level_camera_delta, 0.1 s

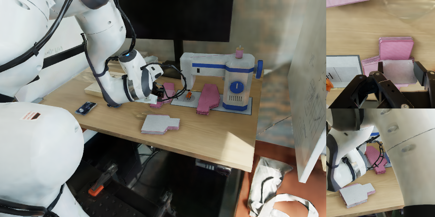R -102 567 845, 16 87 47, -94 -1 33, 53. Camera 610, -7 60 80, 99 11 0

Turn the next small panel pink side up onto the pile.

R504502501500502499482
